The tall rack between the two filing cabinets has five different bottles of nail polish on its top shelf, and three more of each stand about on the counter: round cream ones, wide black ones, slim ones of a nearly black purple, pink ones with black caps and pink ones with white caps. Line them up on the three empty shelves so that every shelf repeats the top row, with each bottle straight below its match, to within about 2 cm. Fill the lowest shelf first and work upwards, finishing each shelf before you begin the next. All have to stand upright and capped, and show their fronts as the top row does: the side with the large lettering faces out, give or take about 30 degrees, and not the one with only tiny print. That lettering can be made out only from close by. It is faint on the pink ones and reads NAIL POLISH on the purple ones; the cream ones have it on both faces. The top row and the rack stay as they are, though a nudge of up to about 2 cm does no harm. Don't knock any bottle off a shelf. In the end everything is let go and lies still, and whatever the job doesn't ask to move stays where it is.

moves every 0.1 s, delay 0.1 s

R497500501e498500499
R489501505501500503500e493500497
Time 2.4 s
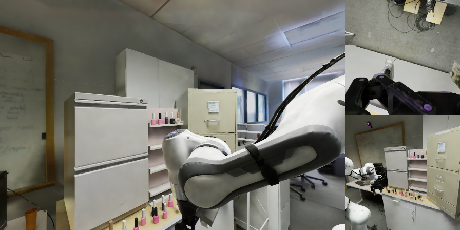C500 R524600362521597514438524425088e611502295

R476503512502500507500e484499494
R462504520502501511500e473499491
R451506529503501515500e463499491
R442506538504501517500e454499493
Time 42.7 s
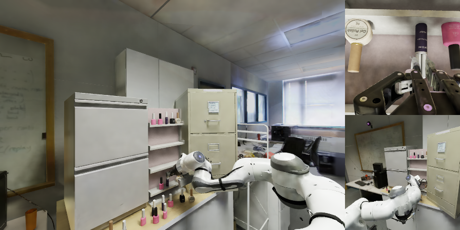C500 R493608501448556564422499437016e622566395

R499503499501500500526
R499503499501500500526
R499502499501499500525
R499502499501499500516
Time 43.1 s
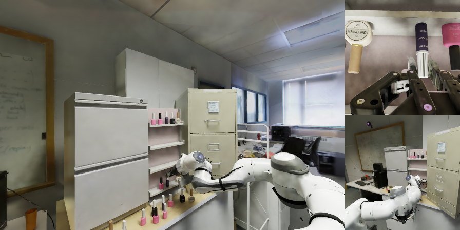C500 R493608501448557564422499437030e622566395

R499502499501499500507
R499502499
R502500495
R506497492
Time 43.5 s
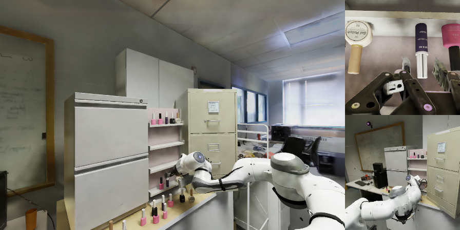C500 R493608501448557564422500437042e622566394

R510495487
R515493485
R519491473500498500500
R521490462500496500500
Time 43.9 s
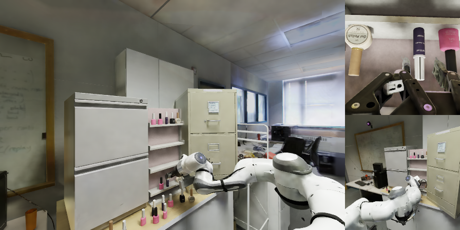C500 R494609498447557563423499436042e625566393

R517494444500490499500
R512500430499485498500
R506506420499479497504
R502510416498476496500
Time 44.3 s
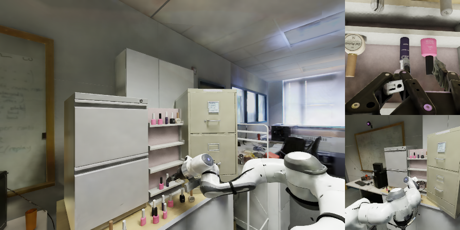C500 R497609484441557558429498429042e634564389

R499512418498474495500
R497514422499474495500
R496515434500478496500
R494516446501481497500
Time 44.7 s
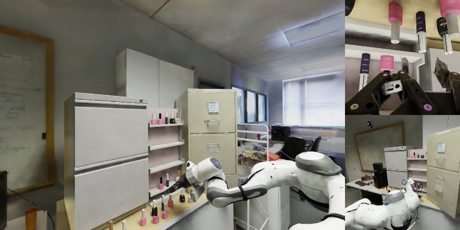C500 R496614461431560540448498415046e641563384

R494516465501487498500
R494514481501491499500
R496505492502494500500
R496498498502496500500
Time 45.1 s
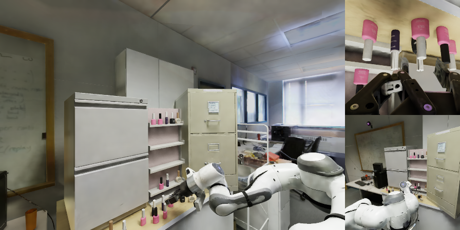C500 R494621450429562532458498409046e643563383

R495493499502496501500
R494491499502497501500
R494491499502497501500
R494491499502497501500
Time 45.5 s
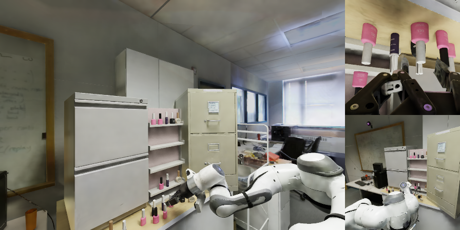C500 R495622450429563531459499409046e643563383

R495492500
R497494501
R499495502
R500497503
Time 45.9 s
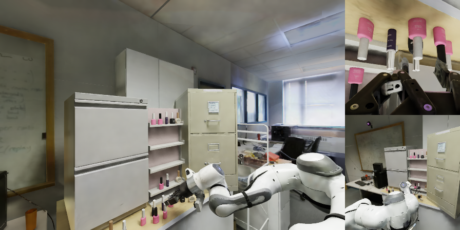C500 R493621449427561530461499408046e643563384

R500498503
R501499503
R501500502
hold
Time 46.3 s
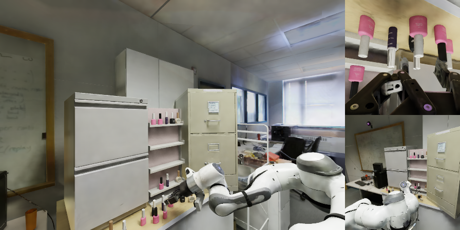C500 R493620450427561530461500408046e643563384

hold
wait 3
R496510501
R493519502
R490528504
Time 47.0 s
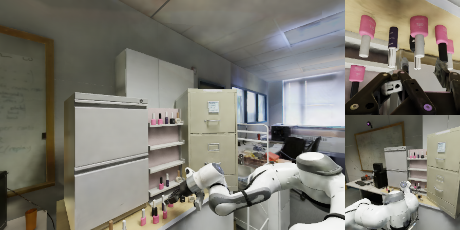C500 R493621450428562530461500408046e642563384

R488533505
R489525504
R492515502499501503500
R494507501499501503500
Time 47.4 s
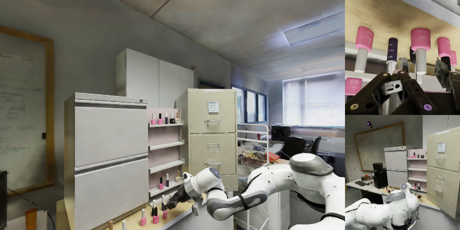C500 R491628451429563530462501407046e639564386

R497503501499501503500
R497503500500501503460
R497504499500501503460
R497504498499501503460
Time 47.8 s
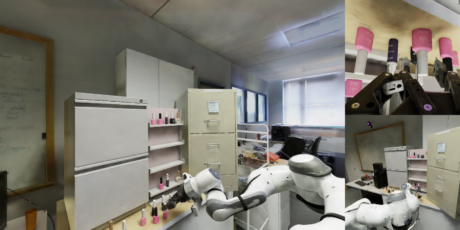C500 R491629451428563530462501408038e638566387

R498504499499500502467
R499502500499500501477
R500501500500500500484
R501491500501500499484
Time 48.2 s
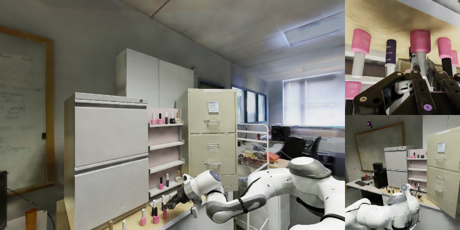C500 R490630451427561530461499408017e639569387

R503481500501500499484
R505460500500503499490
R509442499500505499490
R508431502500509497490
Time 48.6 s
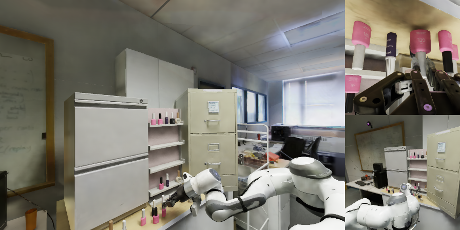C500 R489624452426559531461499408016e639568387

R506429502499511495490
R498440510498513494490
R490452519498514494490
R482471536498516494490
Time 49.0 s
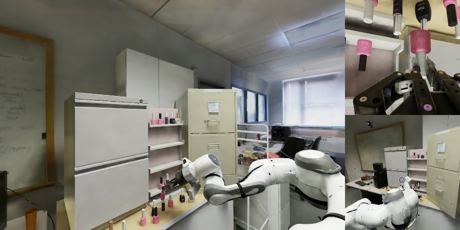C500 R487604455428558538452498412016e638560385

R475484553499517494490
R473500560499516495490
R473512562500515496490
R478520554501513497490
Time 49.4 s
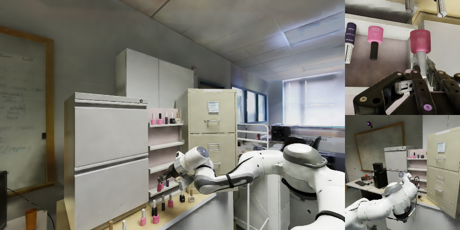C500 R480600467435561546441497420016e628555389

R483524547501510497490
R487519537501507498490
R488515530500505498490
R490510524500504499490
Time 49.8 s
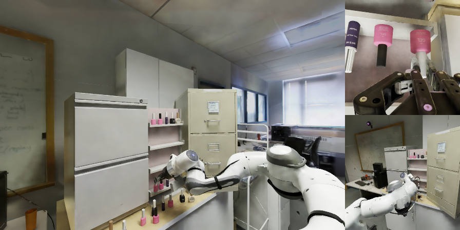C500 R474607479440561552434499425016e617558394

R492507519500503499490
R496504514
R499501510
R502500507
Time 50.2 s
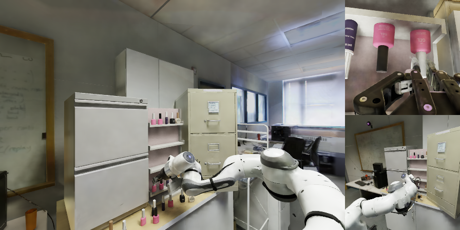C500 R471609483440561552433498426016e612561396

R503499505
R503499504
R503500504
R503500503
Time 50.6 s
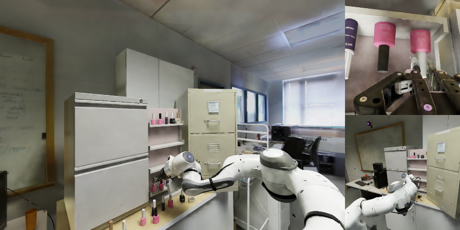C500 R471609484440561553433498426016e612561396

R502500502
hold
hold
R501498500
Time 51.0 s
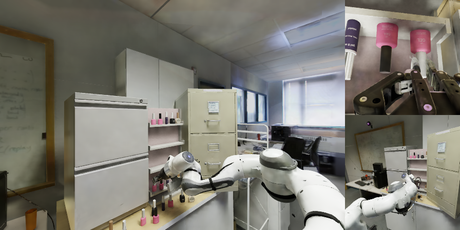C500 R471610484442561553432499427016e612561396

R501498500
R501498500
hold
hold
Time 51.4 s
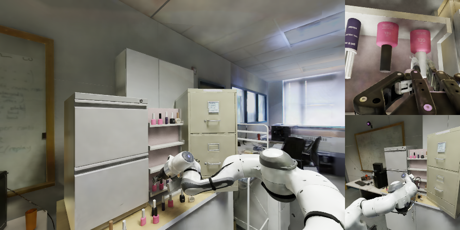C500 R471609485442561553432499427016e611561396

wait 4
R500504498
R500507498
R500508498
R500509498
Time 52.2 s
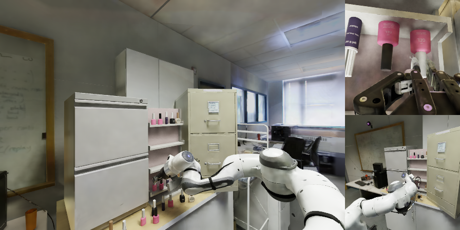C500 R471609485442561554432500427016e611561396

R500508498499500500524
R499507498499500500524
R499506498499500500523
R499506498499500500515
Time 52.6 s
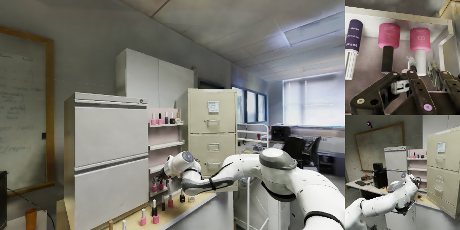C500 R472610485443562554432500427030e611561396

R499506498499500500506
R499506498
R503504495
R507501492
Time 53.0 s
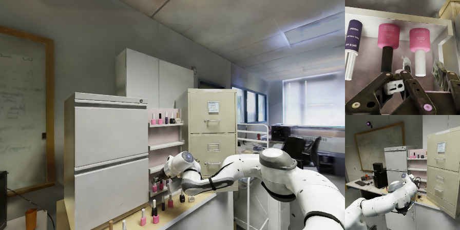C500 R472610485443562554432500427040e611561396

R513499487
R518496484
R523493473499497499500
R525490463498494498500
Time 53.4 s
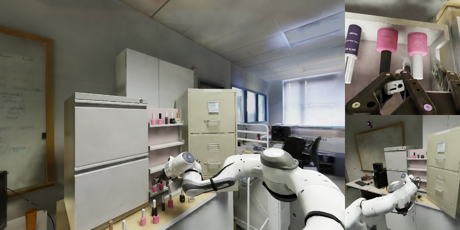C500 R473611482442563553433500426040e613560396

R514492447495486495500
R502494435493479491500
R486496429493474488500
R475497427494472486500
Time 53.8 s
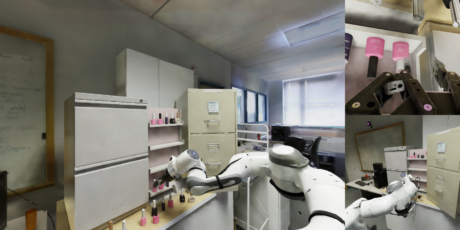C500 R475610469439568541443498418040e619557393

R467497428495472485500
R462497431496472485500
R459497435497471486506
R458496439497471486506
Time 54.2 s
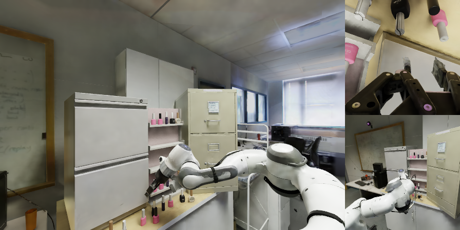C500 R465611447443580518468499405041e614555394

R458495444498472486500
R457495447499472486500
R456495448501472486500
R456496448501472486500
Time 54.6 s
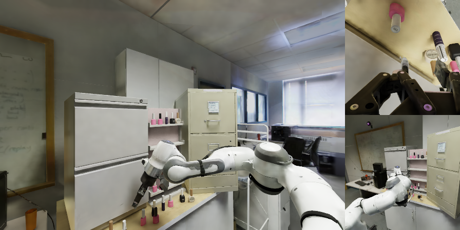C500 R453612426454589501497499400047e600554395

R458499450502473486500
R460502453503473486500
R466507463504477488500
R472513471504481490500
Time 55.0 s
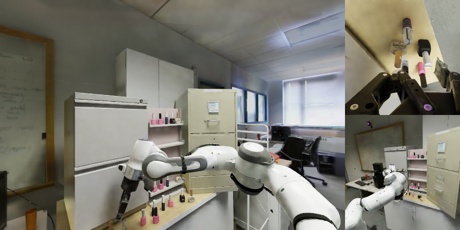C500 R441613407469595491525499403047e581554394

R481517486503487493500
R490519498502492496500
R497513507501496498500
R501508511
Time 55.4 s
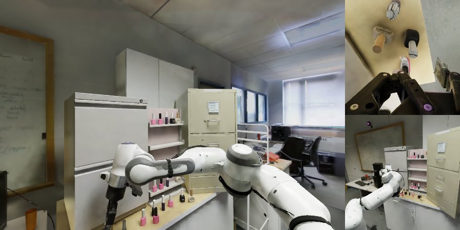C500 R434618398477597491537500407047e569554391

R501503511
R501502509
R501502508
R500502506
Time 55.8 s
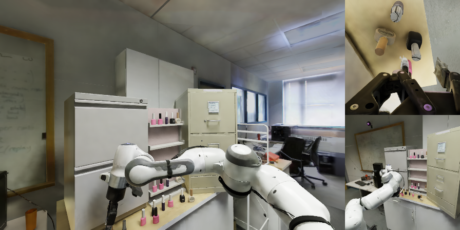C500 R434619400478597491538500408047e568555390

R500502503
hold
R499501499
R499501498
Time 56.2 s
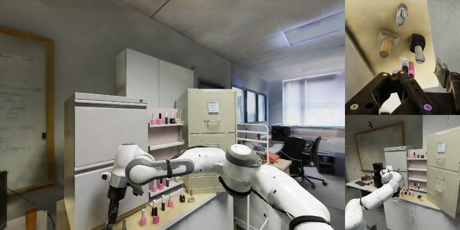C500 R434619401478597491539500408047e568555390

R499501498
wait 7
R500509500
R499518499
R499528499
R498535499500499501500
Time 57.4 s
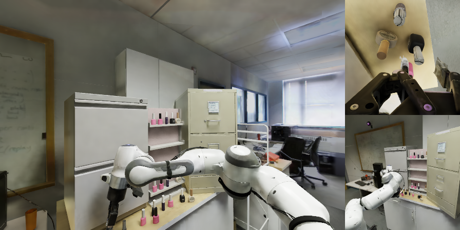C500 R434622401479597490539499408047e568556391

R497527501
R495517502502499502500
R495508503503499503500
R495502504504500503500
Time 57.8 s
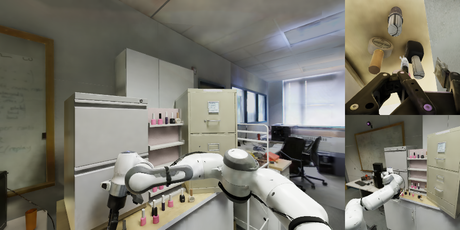C500 R435629399480597487539495408047e567560392

R495501505504500503460
R496501504504500502460
R497502503503500502460
R499502501502500501467
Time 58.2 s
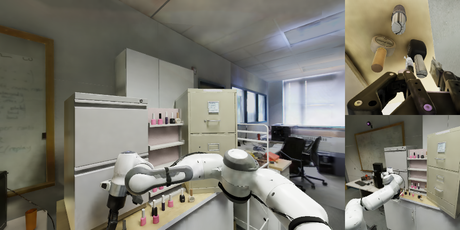C500 R434629400479597488540498408028e567560392

R500502500501500501476
R502502500501501500484
R502497500501506500484
R503491501500511499484
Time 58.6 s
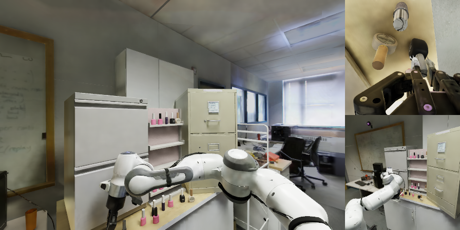C500 R433629400477597490540500408016e567560392

R504490501500522499490
R504489502500532499490
R505489503501538499490
R506490503502540499490
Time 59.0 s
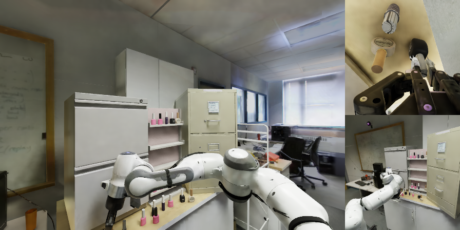C500 R432628400476597493520498402016e568559391

R506491504502540499490
R506491504502540499490
R506491505502539499490
R506491505502539499490
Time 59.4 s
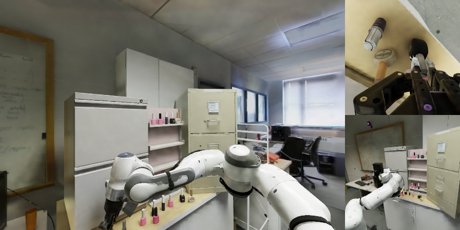C500 R433628400476597502482497402016e568554390

R504491505502539499490
R502490504503539499490
R501490503503541498490
R501490503503543498490
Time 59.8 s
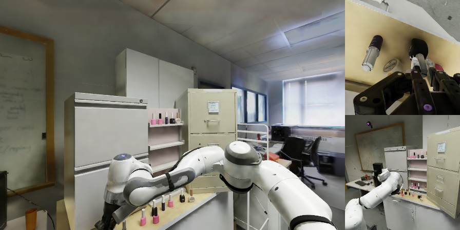C500 R434628400478597510447497415016e567550388

R502490504503545498490
R503489506503546497490
R503488507503546497490
R502488506502546497490
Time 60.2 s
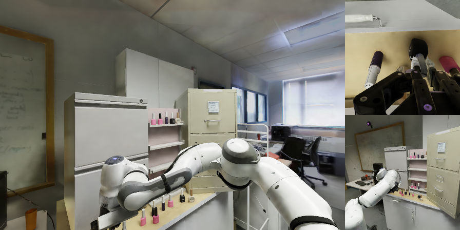C500 R434629400484597518417497445016e563546385

R502489504501546497490
R502490502500546497490
R503491500499545497490
R503491498499543497490
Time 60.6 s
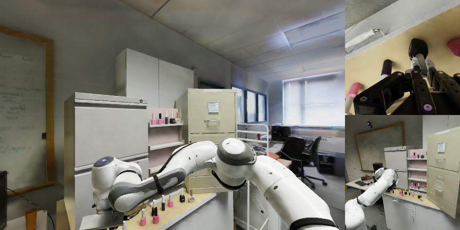C500 R434628402494597524401497485016e557545381

R503491497498540497490
R503492495498537497490
R503493495498530497490
R503495494497524497490
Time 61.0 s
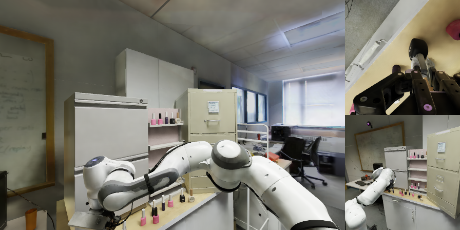C500 R434628403502597525403497522016e551546377

R504499493497516497490
R505504492496510496490
R505507491496506496490
R505509490496504496490
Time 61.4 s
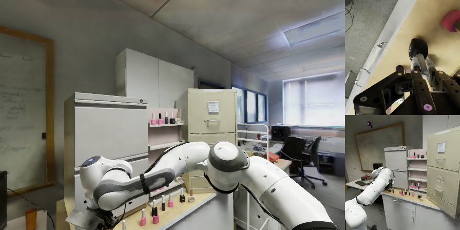C500 R434628404506596526407496535016e548546375

R504507489495504497538
R503505489495503497538
R503505489495503497537
R503505489495503497528
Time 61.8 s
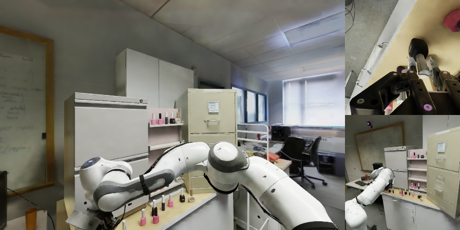C500 R434629404506596526407496536030e548546375

R503505489495503497520
R503505489495503497510
R502494490496499497500
R501483493497496498500
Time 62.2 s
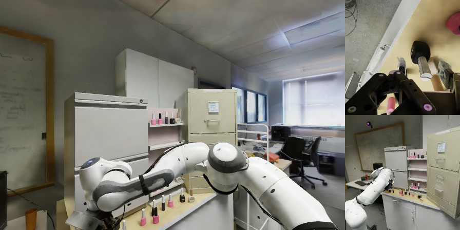C500 R434630403508597524407498537055e548547375

R500478496498486499500
R502475498498478499500
R505479499498472499500
R508482501499468499500
